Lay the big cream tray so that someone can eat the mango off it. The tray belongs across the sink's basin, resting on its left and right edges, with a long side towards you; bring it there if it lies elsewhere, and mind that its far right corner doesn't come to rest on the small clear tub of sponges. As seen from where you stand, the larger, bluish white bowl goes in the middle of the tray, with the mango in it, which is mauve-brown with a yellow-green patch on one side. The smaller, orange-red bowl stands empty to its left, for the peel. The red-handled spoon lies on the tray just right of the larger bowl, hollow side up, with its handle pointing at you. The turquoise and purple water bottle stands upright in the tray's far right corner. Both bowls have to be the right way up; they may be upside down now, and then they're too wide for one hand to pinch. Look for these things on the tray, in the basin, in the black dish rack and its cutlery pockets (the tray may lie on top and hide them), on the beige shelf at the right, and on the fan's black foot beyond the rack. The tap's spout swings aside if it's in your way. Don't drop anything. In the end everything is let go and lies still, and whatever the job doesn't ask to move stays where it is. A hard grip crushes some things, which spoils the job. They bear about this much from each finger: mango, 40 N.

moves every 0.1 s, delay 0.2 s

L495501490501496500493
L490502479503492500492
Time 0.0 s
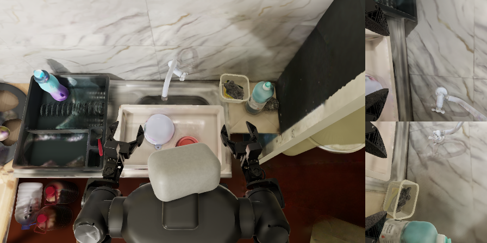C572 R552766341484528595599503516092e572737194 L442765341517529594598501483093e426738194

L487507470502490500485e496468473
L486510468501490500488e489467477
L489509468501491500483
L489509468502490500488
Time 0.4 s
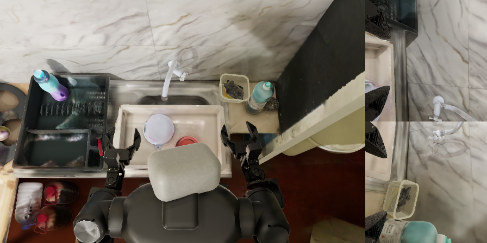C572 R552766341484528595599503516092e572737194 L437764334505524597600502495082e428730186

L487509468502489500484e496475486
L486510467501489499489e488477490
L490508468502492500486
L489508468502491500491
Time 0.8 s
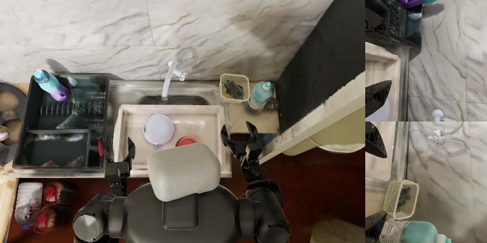C572 R552766341484528595599503516092e572737194 L431766322489519598599502511065e428720180

L486508468502489500488e497487495
L486508469502489500492e490490498
L490508470502491500490
L489507470502491500493
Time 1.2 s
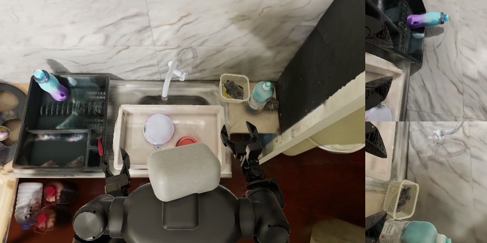C572 R552766341484528595599503516092e572737194 L425767309474514596597502526052e428713177

L493506480501494500495e489497501
L493505484501494500492e481500504
L494502486502496500494
L493504485501495500495
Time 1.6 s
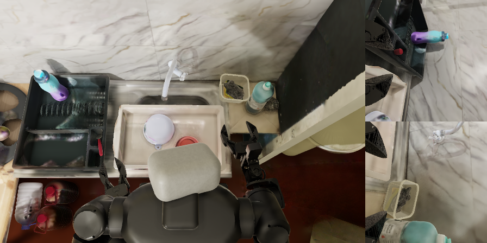C572 R552766341484528595599503516092e572737194 L420769299463512592593501537044e427711176

L494504489501496500500
L495503498e478506509
L495503504500498500500e470508512
L498501508
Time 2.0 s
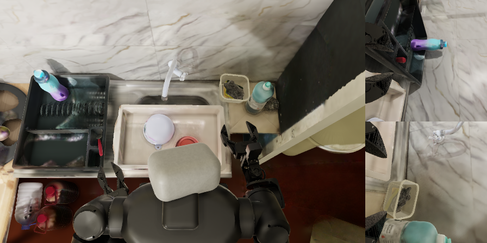C572 R552766341484528595599503516092e572737194 L418770294457510590590500543039e425712177

L498500507
L496500506
L495500506501499500500e488506508
L495500506e487506508
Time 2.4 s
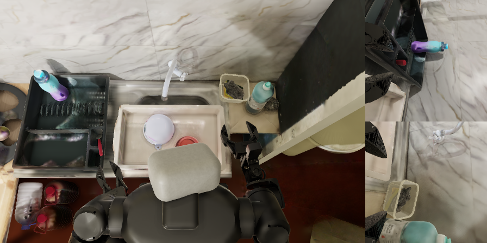C572 R552766341484528595599503516092e572737194 L416771296456510589590500544039e418714180

L500500504
L500501501
hold
hold
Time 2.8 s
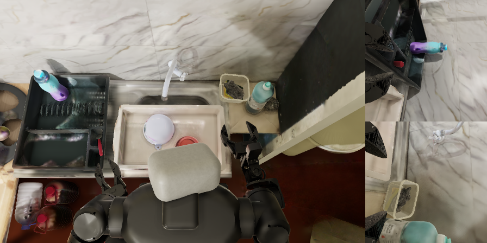C572 R552766341484528595599503516092e572737194 L414770298455509589589500545039e415716182

L498500509501499501500
L496500517502498501500
L495499516503499501500
L495499512
L495500510
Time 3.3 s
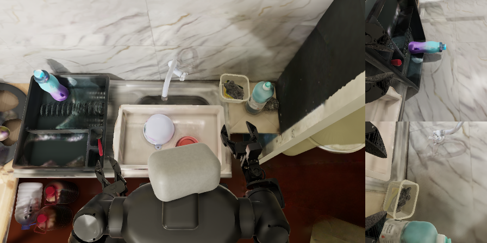C572 R552766341484528595599503516092e572737194 L413770302454507589589500546039e415719183

L496499511501500501500
L498498507e493505507
L498500506e492504506
L498502506
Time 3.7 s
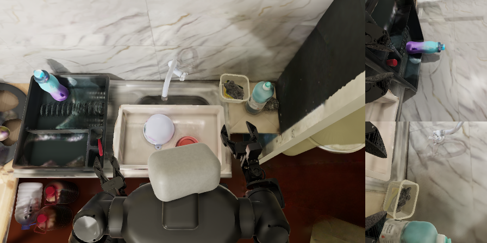C572 R552766341484528595599503516092e572737194 L411770305454505589589500546039e414722185

L497501507
L497500507
L497499506
L499499504500500500462
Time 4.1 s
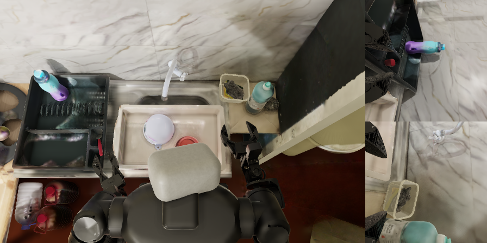C572 R552766341484528595599503516092e572737194 L410771308454505589589500546039e412723187

L500499502500500500462
L500499501500500500472
L500499501500500500487
L500499501500500500487
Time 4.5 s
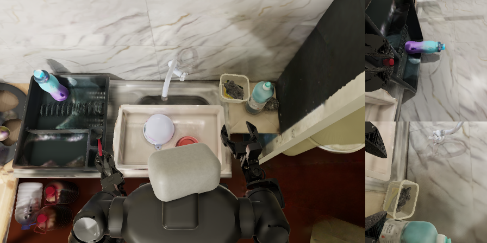C572 R552766341484528595599503516092e572737194 L410771309454506589589501546014e412724187

L500499500500500500487
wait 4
R494499506496501502496 L503490494
R488497512492503504500 L506481488
R480487518491504506490e506527536 L506471488
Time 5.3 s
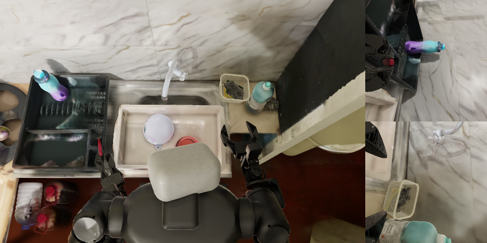C572 R552767341484530594599504516092e572738196 L410770309454506588589501546014e411722187

R477486520490504506491e502533549 L504467490
R481486517493501504494 L502473494
R483484515494502505491 L505474495501501500490
R484489512491504505493e473525551 L508468495501503500490
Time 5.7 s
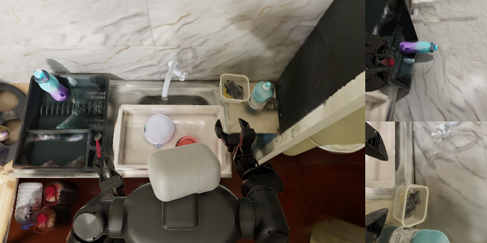C572 R545767346487545589599512509083e571748209 L412759305454505589589500546014e410714183

R482485515493504506494e466523558 L508465494501503500490
R481486513490505506491 L518481498503509502490e494483497
R476488510486506508493 L529496502504516504490e491497504
R473488507483506508488e499505572 L532508503504518505490
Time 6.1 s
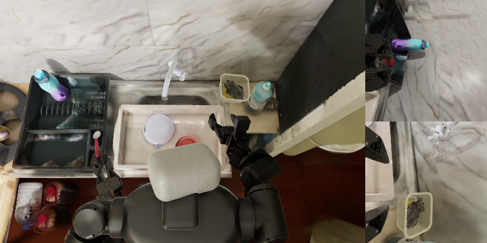C572 R537764349487556582598520502075e561757228 L416747303458503591591500542014e408706181

R468487503480506509491e561492569 L532510504505518505490
R463488498477506510487e638453584 L533512505506519505490
R465500488473504507491e653417599 L534512505505519505490
R470512480469506505488e631390607 L533512504505519505490
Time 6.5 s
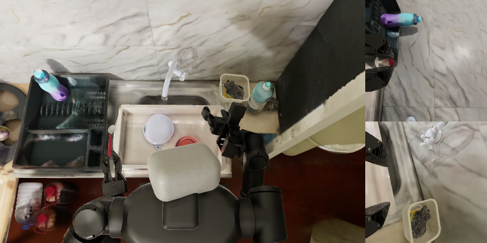C572 R528757353486564575594532491063e566757249 L429748305482494598598504518014e403708184

R479519478465510504491e593386604 L533511504506519504490
R491523480463514502488e560393592 L533511504506519504490
R498520485465516501491e530409576 L534511505505519505490
R495510488470515501489e508431558 L534511505505519505490
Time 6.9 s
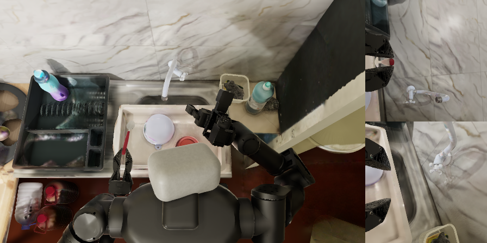C572 R509752349474577558590542485050e595738277 L442752307510486598599510491014e396714192

R485498490478510503493e492457540 L534510504506519504490
R475492486485505505493 L533511504506518504490
R473492481486504507500 L533511504506518505490
R475493476486504507500 L533511504506519505490
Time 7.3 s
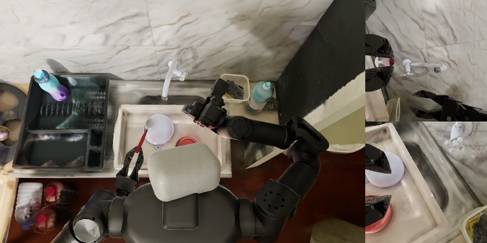C572 R504755343477593528583534455039e598715298 L456755310537480591593517466014e391722203

R477494476488504506500e488492513 L532510505506518504490
R486495485493502503500e495489510 L519507504503511502490
R488498487495501502500 L513505502502507502490
R486500486493502503500 L513505500502507502490e502508509
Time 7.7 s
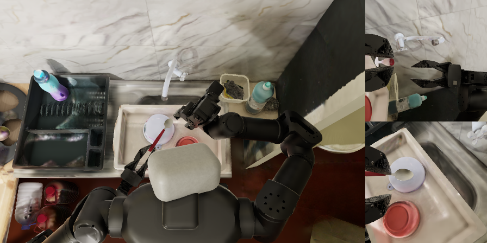C572 R495753333470595512577531444036e593713303 L468759312559476577580526447014e388729213

R485501483493501503500 L512504502502507502490
R491501490496501502500e499489506 L507503502501504501490
R494504495498501501500e502485505 L503502500
R497507500 L501502499
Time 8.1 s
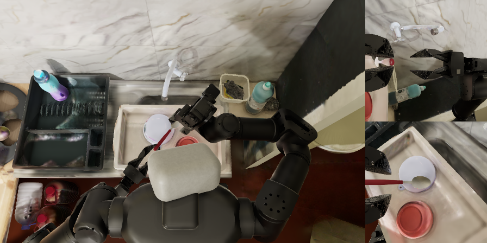C572 R490753328467594505574529440036e590713305 L473760312566476571574530440014e388732218

R496509498499500500500 L501502499
R496508498
R497507499
R496507499e499497502
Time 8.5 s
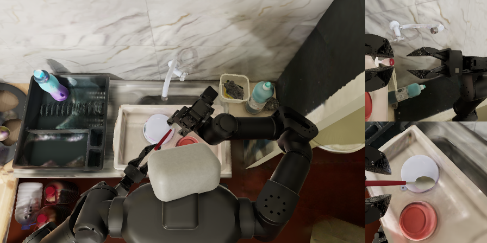C572 R488755327467594504574529439036e590710306 L474760312567476570574530440014e388732218

R496508499499500501500e499497502
R498505499
R500503500
hold
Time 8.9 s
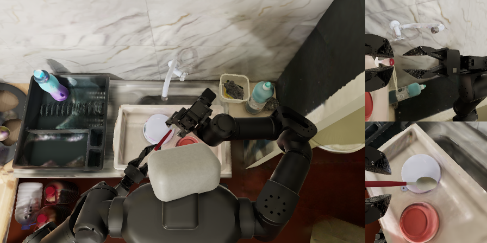C572 R486757327466594503574529439036e589710306 L474761312567476570574530440014e388732218

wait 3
R498509502
R495516503499499501500
R497513502
R497510501
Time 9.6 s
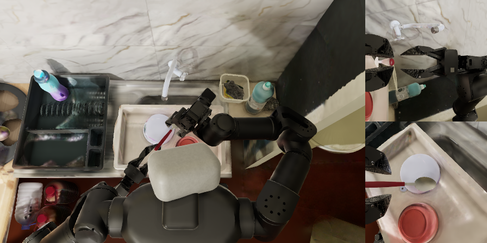C572 R486760327465594503574529439036e589711306 L474761312567476570574530440014e388732218

R495511501
R496509500
R497508499
R496507500
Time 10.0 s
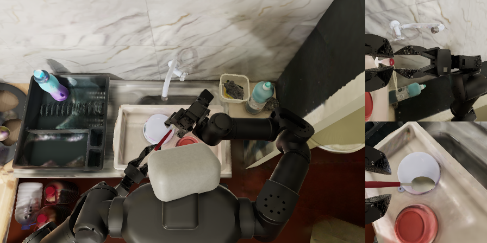C572 R485764328465594502574529439036e589713306 L474761312567476570574530440014e388732218

R496508499
R497505500
R498505500
R497505500
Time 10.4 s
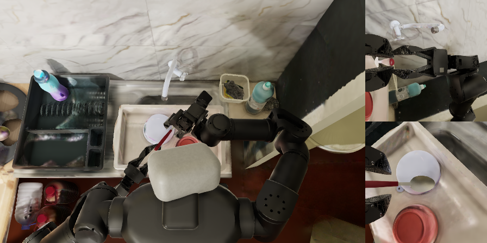C572 R484767328465594502574529439036e588714306 L474761312567476570574530440014e388732218

R496507500
R496506500
R498503499500499500464
R499501499500499500464
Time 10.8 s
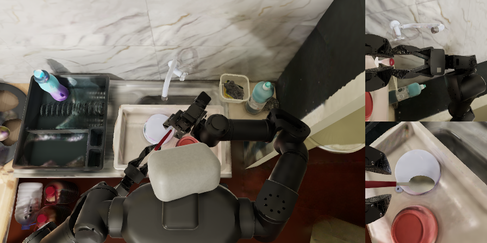C572 R483769328465594502574529439036e587715306 L474761312567476570574530440014e388732218

R499500500500500500473
R500500500500500500489
R500500500500500500489
R500500500500500500489
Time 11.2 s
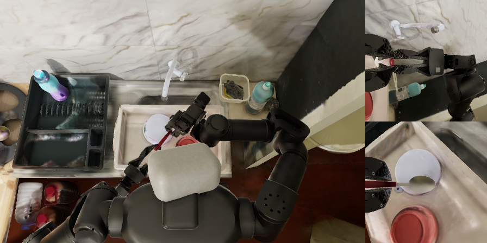C572 R482770328465594501574529439011e587715306 L474761312567476570574530440014e388732218

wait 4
L500500501500500500522
L500500500500500500522
L500500500500500500519
L500500500500500500508
hold
hold
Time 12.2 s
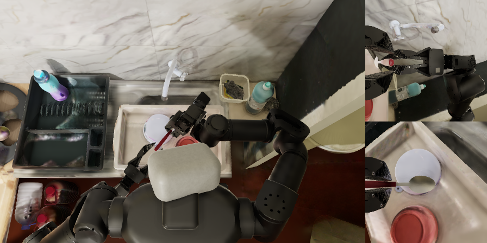C572 R482770328465594501574529439011e587715305 L474761312567476570574530440033e388732218

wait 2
L491503492
L482507484
R510502501502497498490 L486512494494501505507
R520503501504493495490 L493513508489501510507
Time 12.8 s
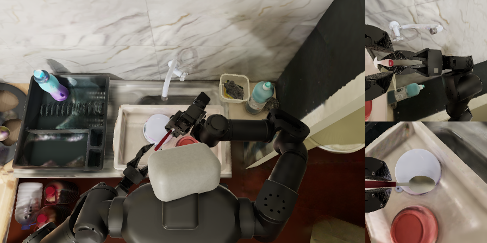C572 R482770328465594501574529439011e588715305 L472760310567475570574530440034e387731218

R530505502505491493490 L505504519488502511513
R532505503506490492490 L514501525488503511510
R535506503506491491490 L518498523487503512514
R534505502506490492490 L519498519487503512510
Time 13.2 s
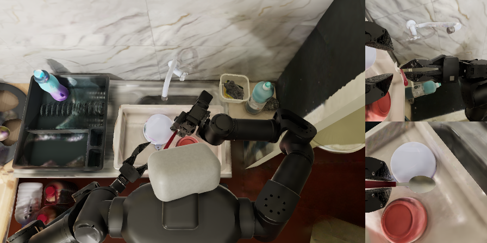C572 R491772328471596503582526449011e592712304 L470767315569495572570529435044e379722221

R535505502506489492490 L520497510487503512514
R535505503507490491490 L519498506486503512511
R534505502507490492490 L519496503486503512515
R534506501506490492490e517480491 L519496503487503512511e500506518
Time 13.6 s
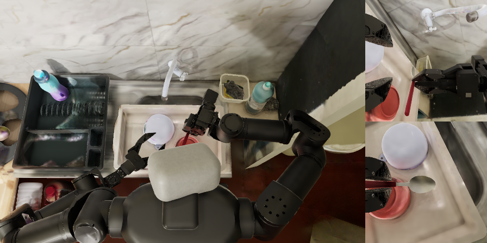C572 R505774330482598509591520465011e600706301 L476769322569524569564525427058e372714230

R535506502506490492490e517480491 L520495503488503512515e508523517
R534505503507490491490 L520493506488502511510
R534505502506490492490 L521492506488503511514
R534505500506489492490 L522491508489503511510
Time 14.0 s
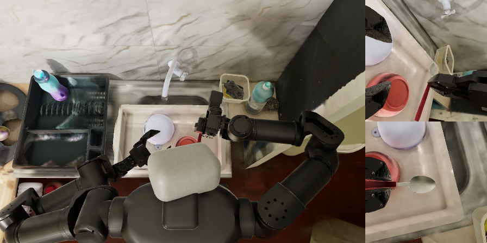C572 R519777331491598516598512481011e607700297 L481772323563552558558519420074e374718239

R532504502506491493490 L522491505489503511512
R528504501505492493490 L523491502489502511508
R516502501503496496490 L522492494488502511507e541499592
R504501500 L518497485485503515500e523468598
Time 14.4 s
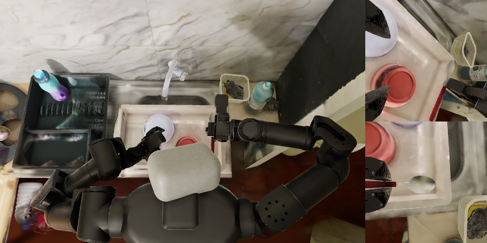C572 R532779332499597524600502496011e613697291 L487773322555571544553511416087e389739257

Re500492503 L515501477483504517500e518456594
Re499491503 L509505477483503519500e517453583
L502509481485502519500e516456567
L497509492492501513500e508468539
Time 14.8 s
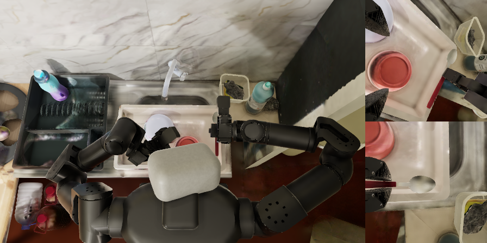C572 R535779332501596526600499498011e614695290 L496772317550581531550503413092e397737280

L499510500499501506500
L501511500
L503510500
Re499492502 L504508499499500500500e499492506
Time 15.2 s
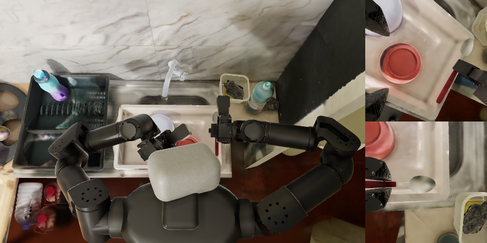C572 R535779332501596526600499498011e614694291 L497775313538590522549501413092e401726295

Re499491503 L503508499e498489507
L500507502500500502500
L502507499
L502505500
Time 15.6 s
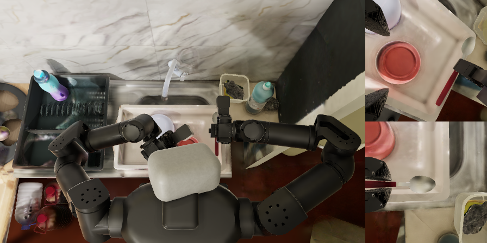C572 R534779332501596526600499498011e614693291 L498778313538590521549500413092e401725296

L501503500
hold
hold
hold
